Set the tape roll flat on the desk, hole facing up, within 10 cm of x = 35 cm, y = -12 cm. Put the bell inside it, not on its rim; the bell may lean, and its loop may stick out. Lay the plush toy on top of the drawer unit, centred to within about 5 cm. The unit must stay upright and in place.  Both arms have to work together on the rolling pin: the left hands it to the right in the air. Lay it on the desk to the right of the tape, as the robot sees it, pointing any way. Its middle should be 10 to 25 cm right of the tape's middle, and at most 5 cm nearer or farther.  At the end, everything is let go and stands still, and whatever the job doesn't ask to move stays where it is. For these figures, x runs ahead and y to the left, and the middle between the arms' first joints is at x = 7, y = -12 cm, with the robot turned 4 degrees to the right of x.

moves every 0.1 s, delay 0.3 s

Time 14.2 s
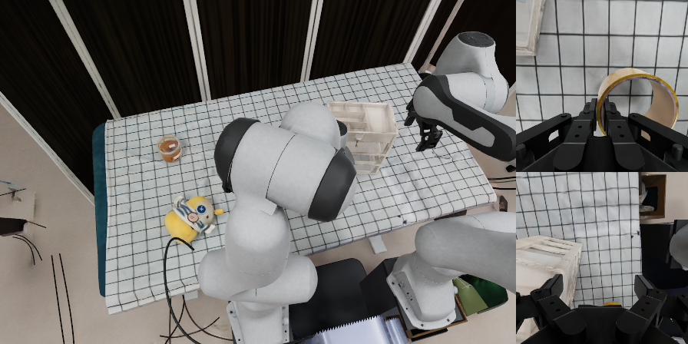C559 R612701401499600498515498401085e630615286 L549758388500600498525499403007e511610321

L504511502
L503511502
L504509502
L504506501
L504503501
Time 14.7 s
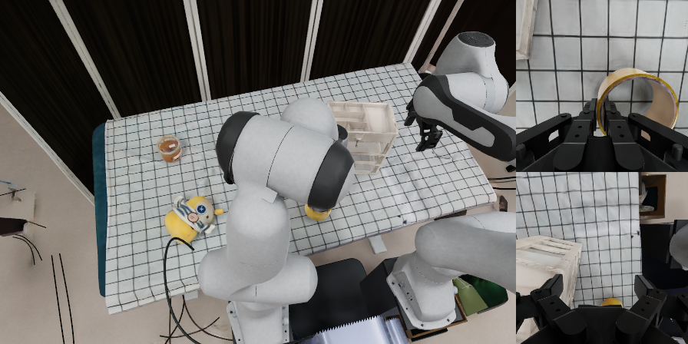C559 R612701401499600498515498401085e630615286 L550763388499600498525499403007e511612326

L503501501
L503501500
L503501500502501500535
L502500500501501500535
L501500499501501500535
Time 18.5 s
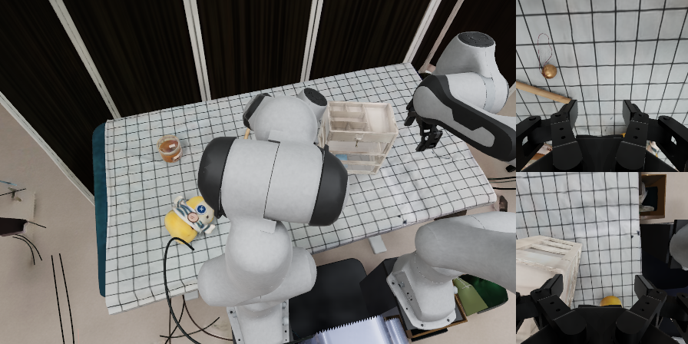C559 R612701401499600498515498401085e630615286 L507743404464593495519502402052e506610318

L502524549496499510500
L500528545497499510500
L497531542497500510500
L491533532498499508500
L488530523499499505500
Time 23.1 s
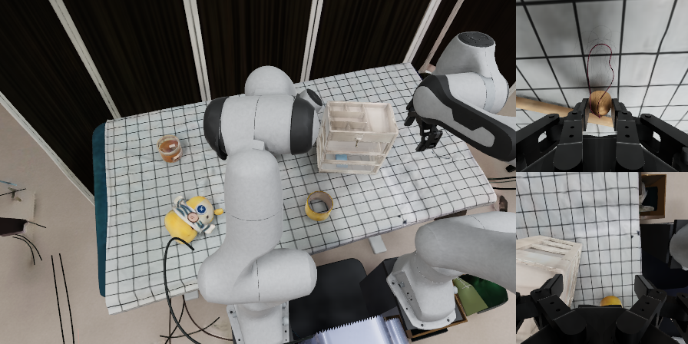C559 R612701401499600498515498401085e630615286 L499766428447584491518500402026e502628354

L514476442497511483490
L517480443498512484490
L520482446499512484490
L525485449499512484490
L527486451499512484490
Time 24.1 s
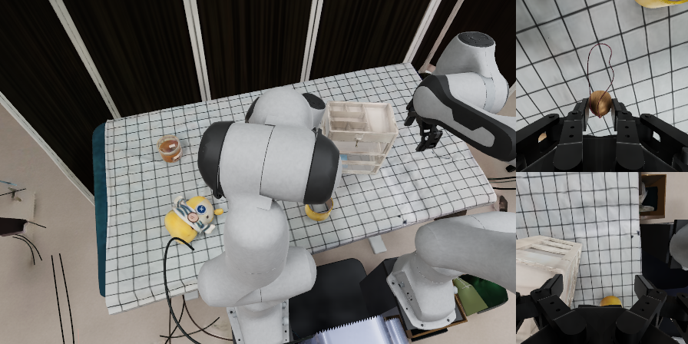C559 R612701401499600498515498401085e630615286 L517751401478597493492491401026e506610322

L534495466501513485490
L535497470502512485490
L535499473502511486490
L521499481503508490490
L519501484503507491490
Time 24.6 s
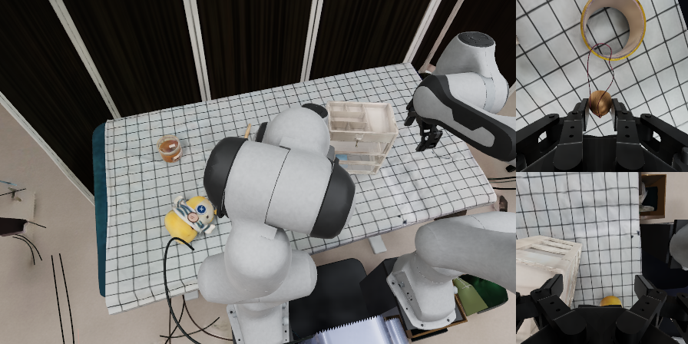C559 R612701401499600498515498401085e630615286 L533750388496600492475491404026e509608311

L517501488503506492490
L517502489502506491490
L511502492502504494490
L509503493502504494490
L507504495503503494490
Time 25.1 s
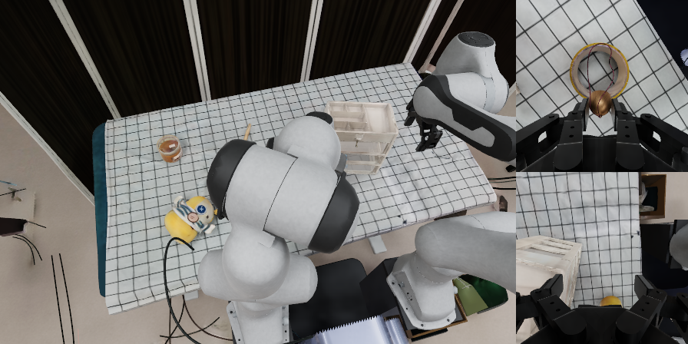C559 R612701401499600498515498401085e630615286 L545750382508599491464494407026e510608308

L507504495502503494490
L506505496502503495490
L505506497502503495490
L505506497502502495490
L505507498502502495490
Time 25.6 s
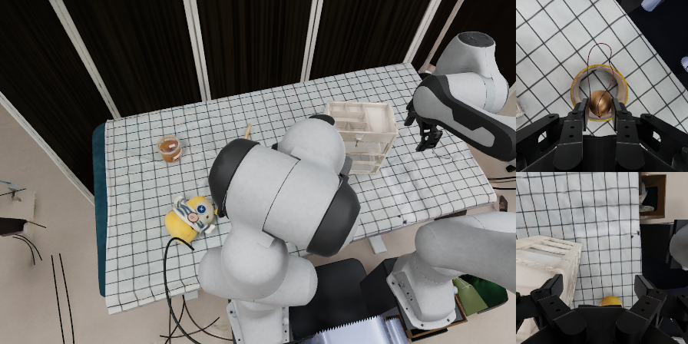C559 R612701401499600498515498401085e630615286 L551750379513599490459496409026e510608307

L505507498502502496490
L502506499502501497490
L499505500502501498490
L497504502502500498490
L497504502502500498490
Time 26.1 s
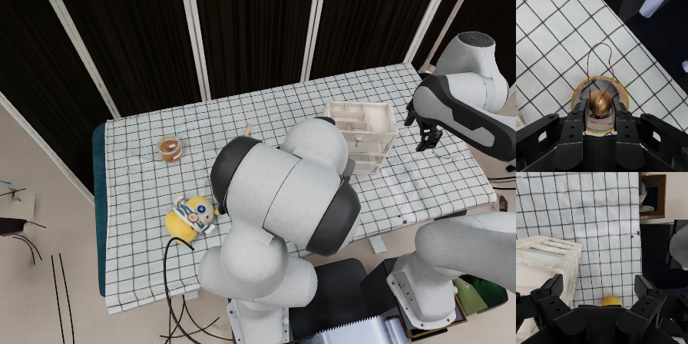C559 R612701401499600498515498401085e630615286 L554751378517598489456497410026e510608308

L497503502502500498490
L497503502502500498490
L496504502
L496503500
L497502499
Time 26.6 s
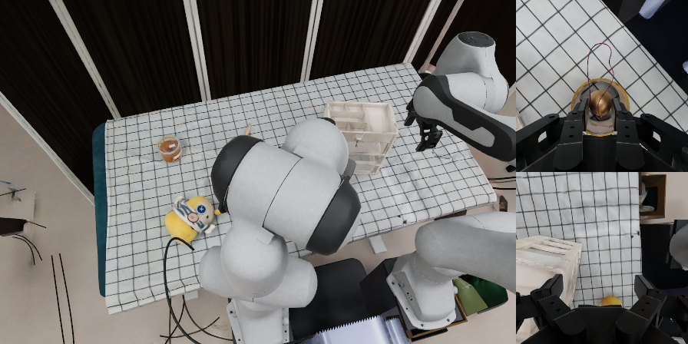C559 R612701401499600498515498401085e630615286 L555751378518598489456498410026e510608309

L499501499
hold
hold
hold
L500509499
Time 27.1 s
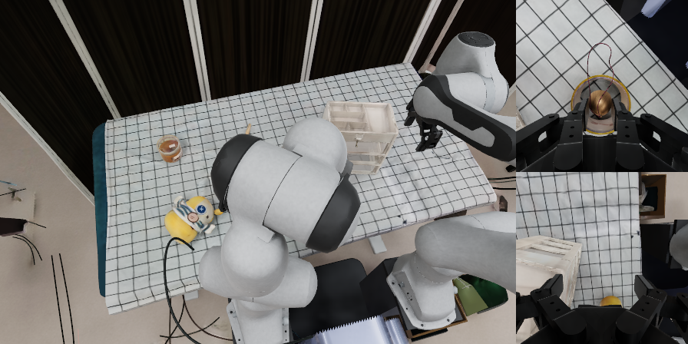C559 R612701401499600498515498401085e630615286 L554752378518598490456499410026e510608309

L500516499
L500522499
L500519499
L501518499
L502516500
L503513501
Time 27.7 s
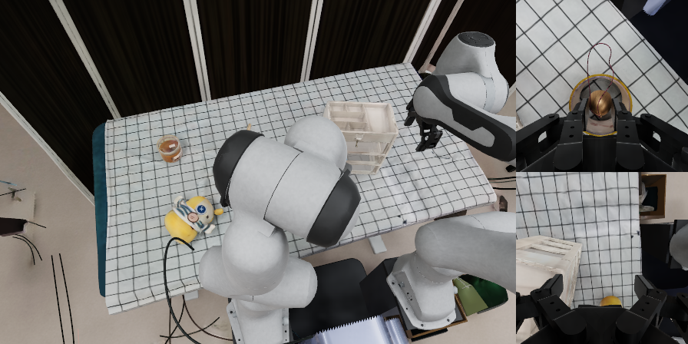C559 R612701401499600498515498401085e630615286 L553755378518598491456500410026e511609312

L503512502
L504511502
L504511502
L504511502
L505508502
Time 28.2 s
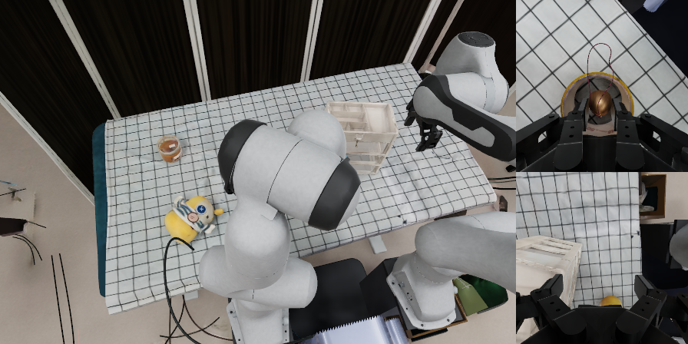C559 R612701401499600498515498401085e630615286 L553761378518598491456500410026e512610318

L505505503
L506502503
L506500504
L506500504
L506500504500500499514
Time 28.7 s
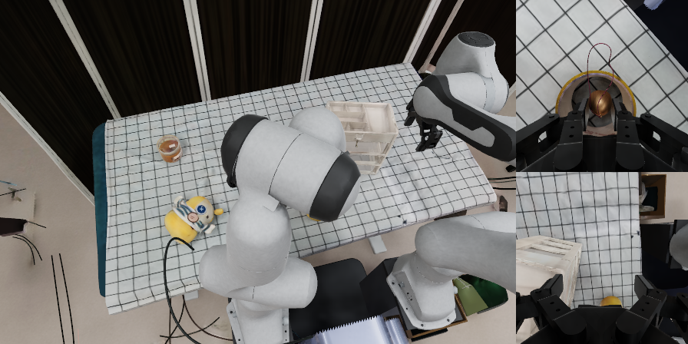C559 R612701401499600498515498401085e630615286 L552764377517598491456499410026e513611321

L506500503500500499508
L505500502500500499508
L503500502
hold
hold
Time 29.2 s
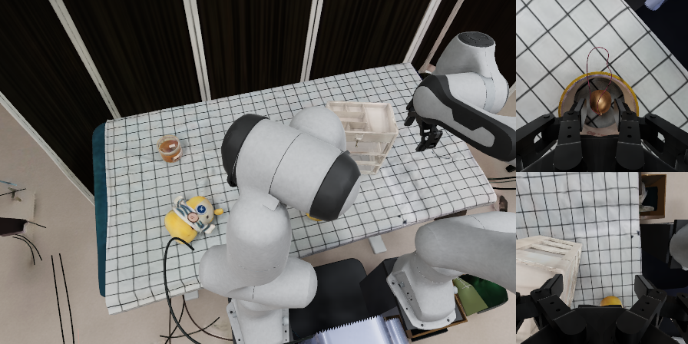C559 R612701401499600498515498401085e630615286 L553764378518598491456500410034e513611322

hold
hold
L499486500
L499473500
L495460499
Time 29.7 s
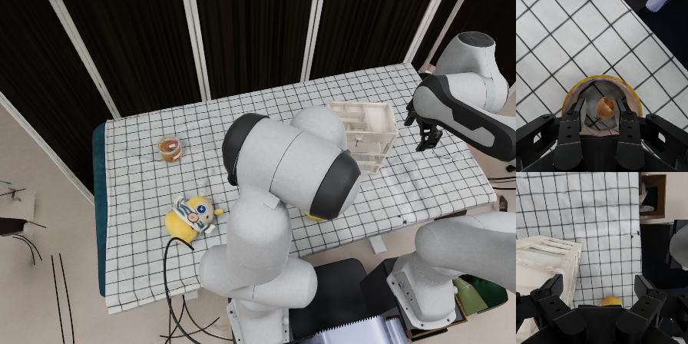C559 R612701401499600498515498401085e630615286 L554764378518598491456500410034e513611321

L491448498
L479445496500500502500
L468447493499501505500
L456457490499502507500
L447467488498502509500
L442477485498502509500
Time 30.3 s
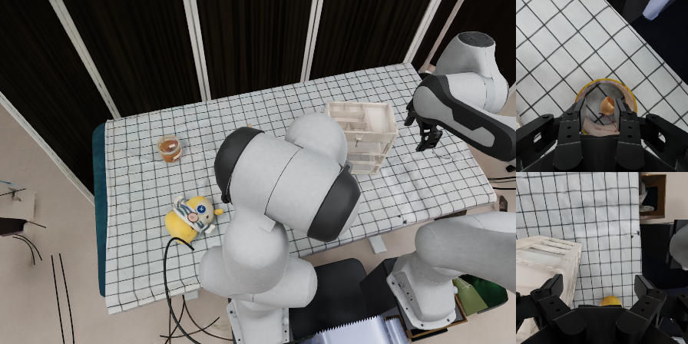C559 R612701401499600498515498401085e630615286 L555753379521597489454500411034e511609312

L441483483498502509500
L441486483498503509540
L441488482498503509540
L441489482498504509540
L441490482498505509536
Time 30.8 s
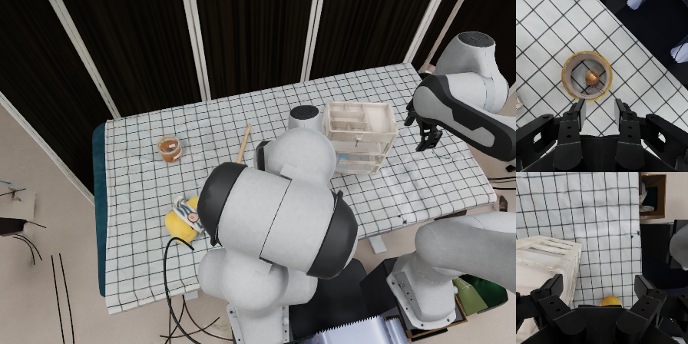C559 R612701401499600498515498401085e630615286 L540743379514598486451495413035e507607298

L441491482498505509524
L441492482498504509512
L441493482498504509500
L442494481498504509500
L442495481497504509500
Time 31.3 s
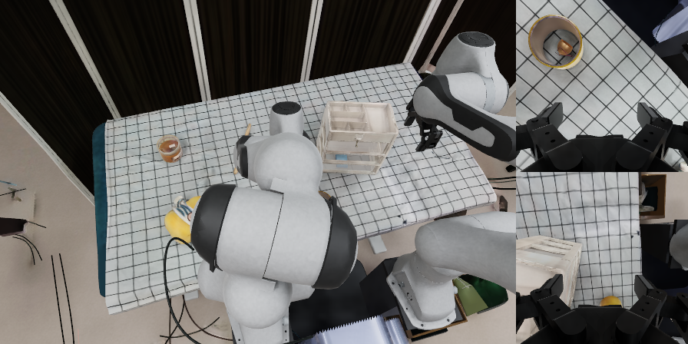C559 R612701401499600498515498401085e630615286 L522740376506598483447488416084e506608292

L443495480497505509500
L444496480497505509500
L444497481497505510500
L445498480497504509500
L445499480497504509500
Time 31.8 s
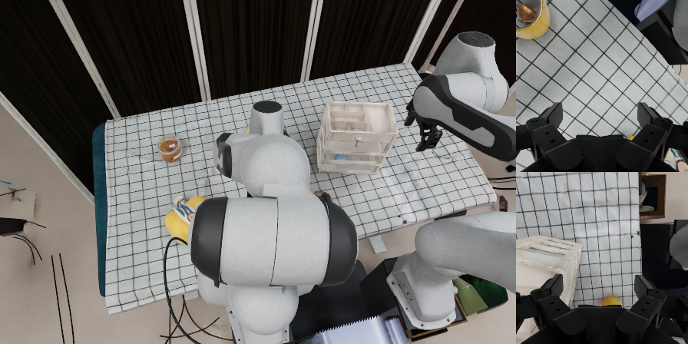C559 R612701401499600498515498401085e630615286 L504740374498598479443482420085e506608291

L446501480497504508500
L446502481497504508500
L461502484498502506500
L464504486498502506500
L467506488498503506500
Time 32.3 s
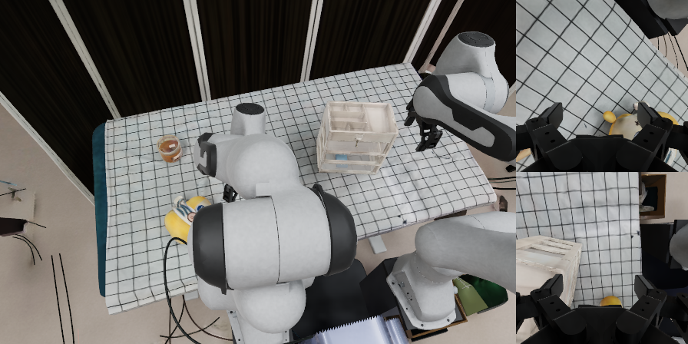C559 R612701401499600498515498401085e630615286 L486740371489597477441475424085e506608291

L467507488498503506500
L474507489499502505500
L477506490499501504500
L479505490499501504500
L480505490499502504500
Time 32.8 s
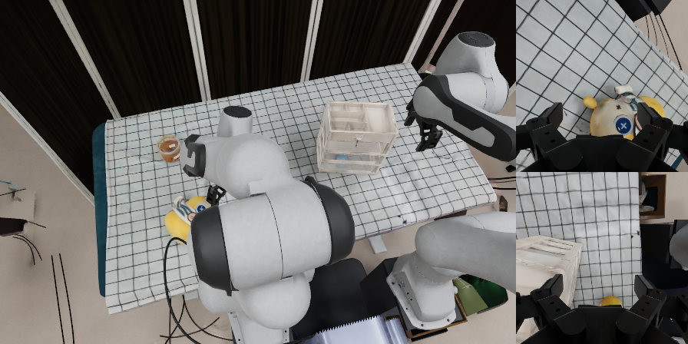C559 R612701401499600498515498401085e630615286 L473741369484595475440470426085e506607293

L480504491499502504500
L482504491499502504500
L482504491499501504500
L483504491499501504500
L483504491499501504500
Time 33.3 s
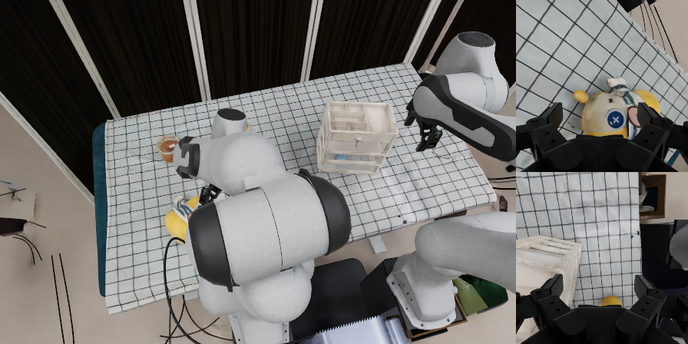C559 R612701401499600498515498401085e630615286 L469742368482595475439469427085e505607295

L486503492499501503500
L489502492499501503500
L491501493
L492500494
L492500494
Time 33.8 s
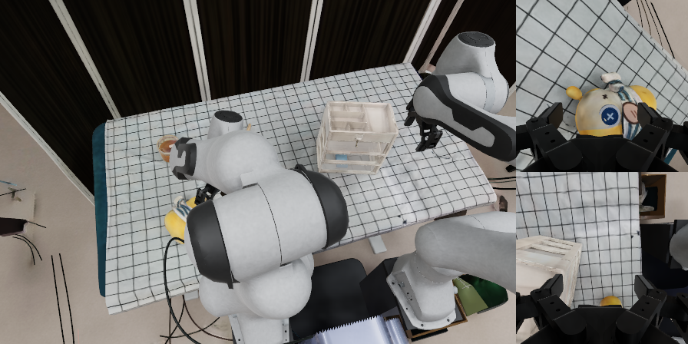C559 R612701401499600498515498401085e630615286 L466743367480595474439468428085e505607296

L492500494
L494501494
L496501495
L499501496
L500500498
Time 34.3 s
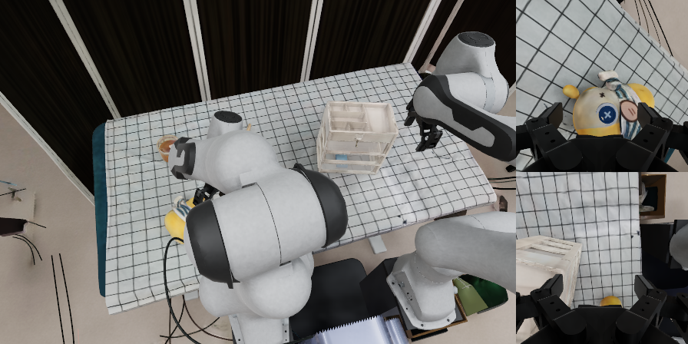C559 R612701401499600498515498401085e630615286 L464743367479594474438466429085e504607296

hold
hold
hold
hold
hold
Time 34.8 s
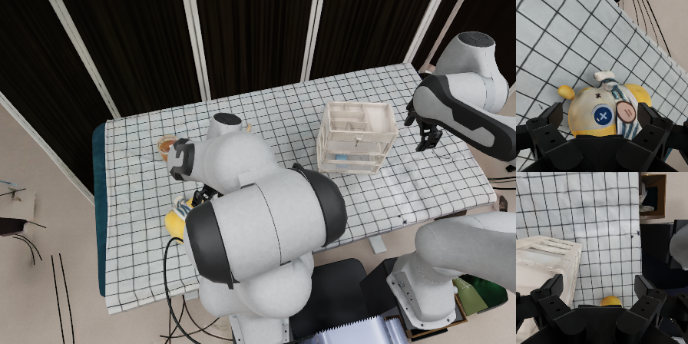C559 R612701401499600498515498401085e630615286 L464744365478594473439465429085e504607296

hold
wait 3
L503505492500501500471
L505511485500502500471
L505519479500503500474
L505523477500503500489
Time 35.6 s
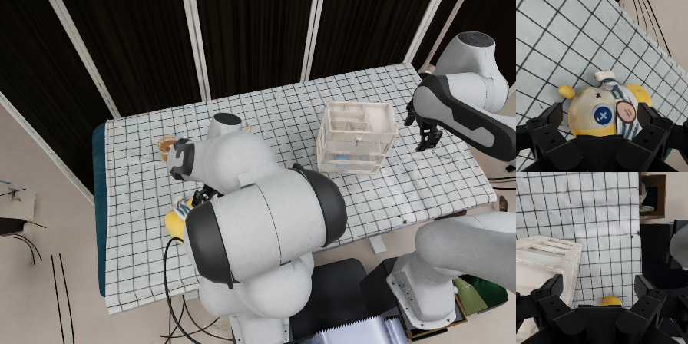C559 R612701401499600498515498401085e630615286 L464744366478594474439465428083e504607296

L501526479
L498528481
L494530486
L492533489
L492537491
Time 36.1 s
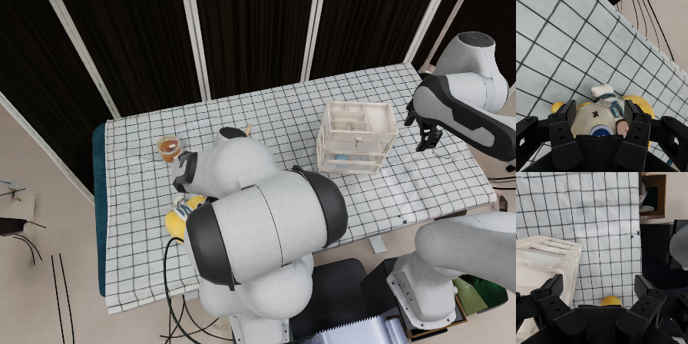C559 R612701401499600498515498401085e630615286 L465751359476594475437465431056e504607296

L492539492498499497500
L495531495498499497500
L497522498497499497500
L497513501498499498500
L496507505
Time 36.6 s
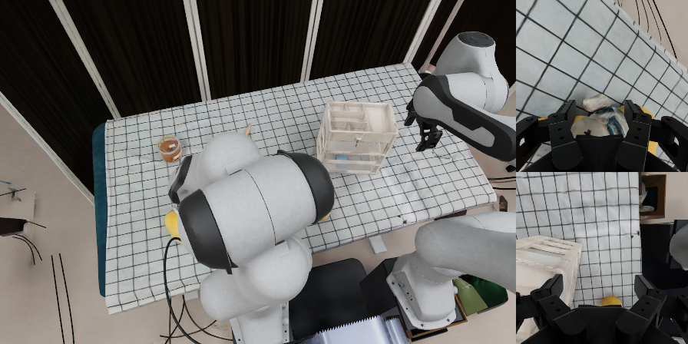C559 R612701401499600498515498401085e630615286 L463761354475594477436466431056e500607303

L494504506
L494504505
L495505504498499499460
L496505503498499499460
L498505501498499499460
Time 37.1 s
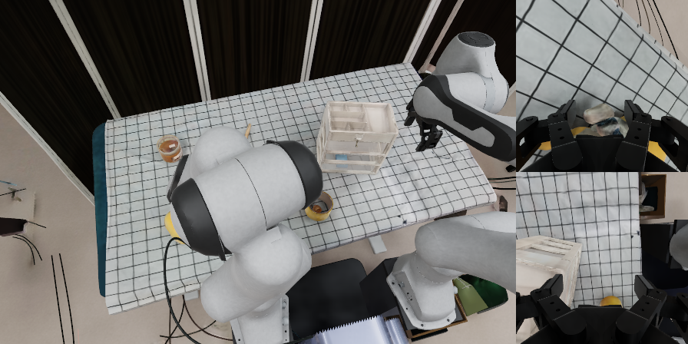C559 R612701401499600498515498401085e630615286 L463763354476594476436466431056e497608308

L499503500499500499462
L500501499499500500468
L501501498499500500469
L501501498499500500470
L501501498499500500470
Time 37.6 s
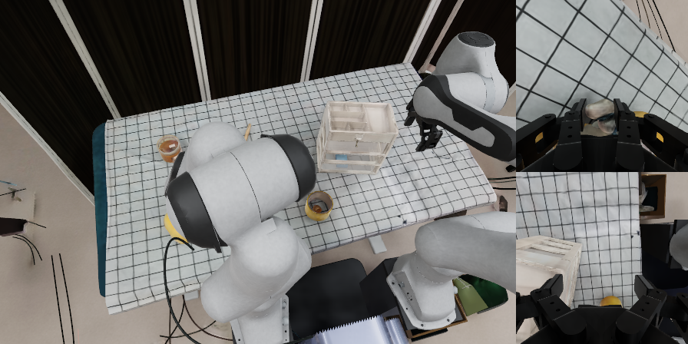C559 R612701401499600498515498401085e630615286 L462764355476594475437466431030e496608310

L501501498
L501501498
L501500498
L501500498
L501501498
L501501498
L501501498
L501500498
L501486498
L501471498
L503453500
L504436504
L508426513504502501490
L512422519506503501490
L516424521507503500490e524511417
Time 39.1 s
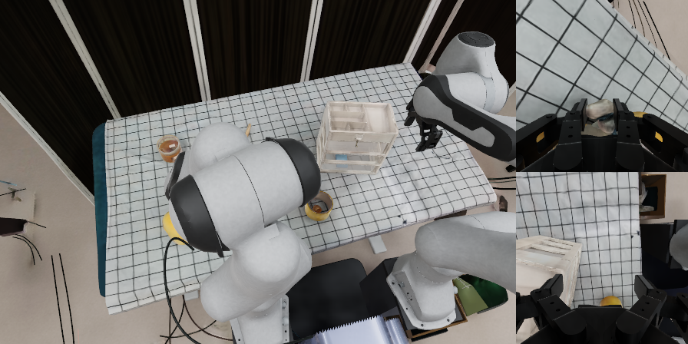C559 R612701401499600498515498401085e630615286 L462760353478593470438463431029e498608306

L519428522506503499490e516512430
L517449515505502497490
L514469509504502497490
L510485503504502496490
L509493500503501496490
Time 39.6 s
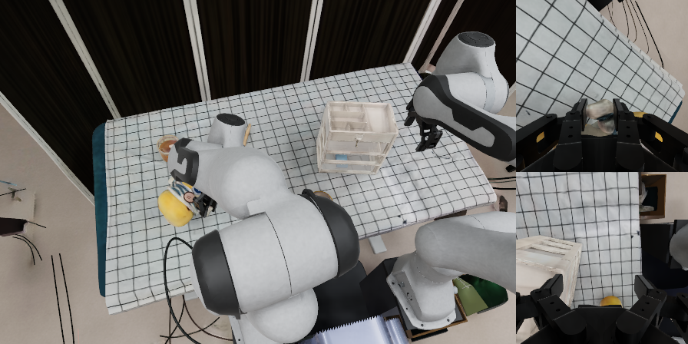C559 R612701401499600498515498401085e630615286 L463736360474592471439461431029e507608286

L509494499503501496490
L509494500503502496490
L508494500503502497490
L505494499503501498490
L503495498
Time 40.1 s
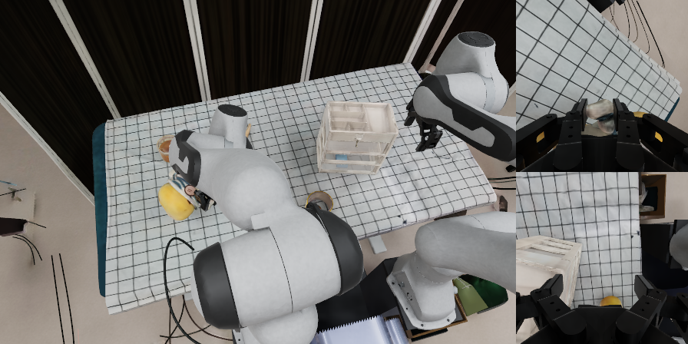C559 R612701401499600498515498401085e630615286 L465732362475593472438463431029e508609281

L502498497
L501500497
L501502497
L500503499
L500502501
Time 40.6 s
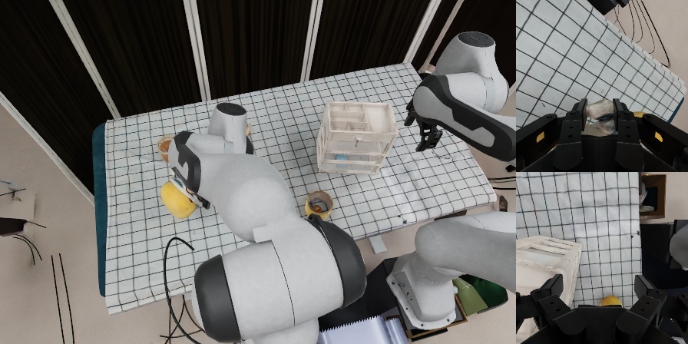C559 R612701401499600498515498401085e630615286 L466730362477594475437466431029e508610278

L500501502
L499501503
L499501503
L499501503
L499501503
L499501503
L508494511500493500490
L516487519499486500490
L523479527499480501490
L526475532497477502490
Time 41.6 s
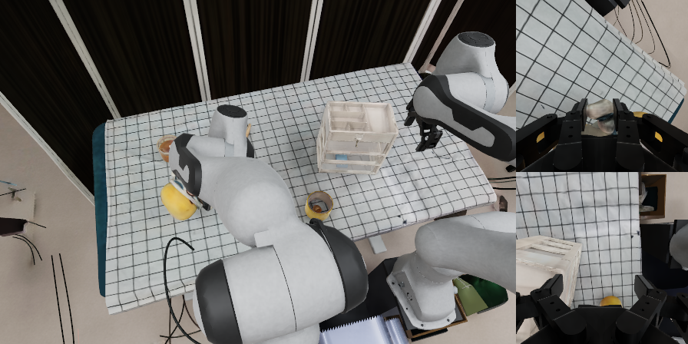C559 R612701401499600498515498401085e630615286 L467730361477594475437466430029e509611277

L528474535497476502490
L528476535496476501490
L528477534496476501490
L528478533496475501490
L529478533496476501490
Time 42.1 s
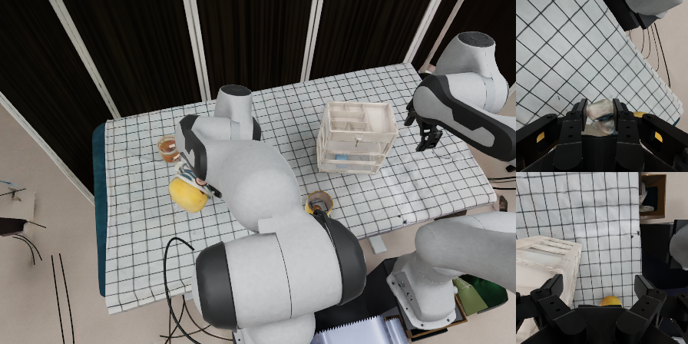C559 R612701401499600498515498401085e630615286 L476723370484595473455469417029e508609282

L530478532496476501490
L531478532496477500490
L532479532496477500490
L532480532497477501490
L531481532496476501490
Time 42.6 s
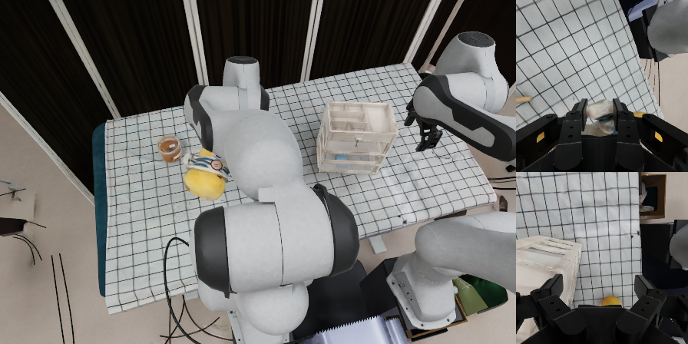C559 R612701401499600498515498401085e630615286 L488714383495595469483468407029e507608292

L532481531496474501490
L532482531496473501490
L533482531496472501490
L533482531496472501490
L534483531496472500490
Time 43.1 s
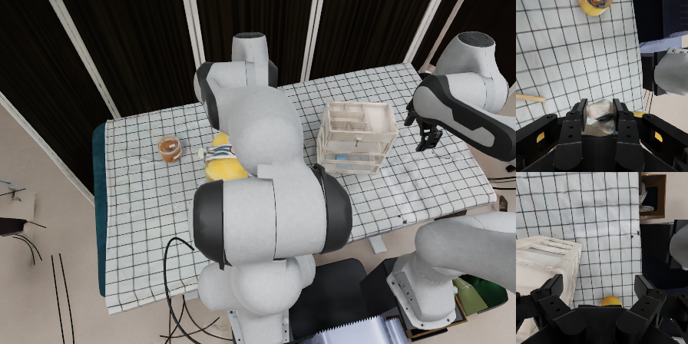C559 R612701401499600498515498401085e630615286 L499708393504595468508468405028e506607300

L535483531497472500490
L535484530497473500490
L536485530496474501490
L536485530496474501490
L537486531497475501490
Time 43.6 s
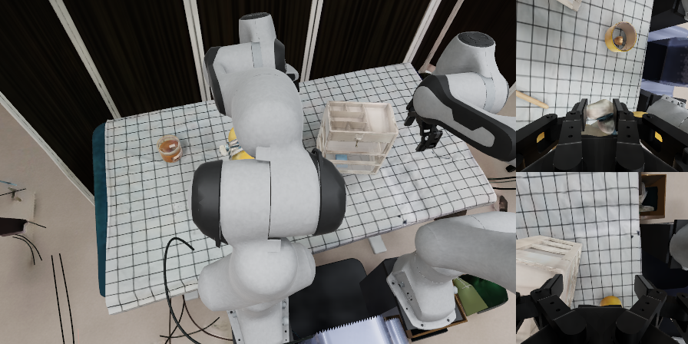C559 R612701401499600498515498401085e630615286 L512702404515595472539468414028e505607307

L537487532497475500490
L537487533498475500490
L537488533498474500490
L537489533498473500490
L537490532498472500490
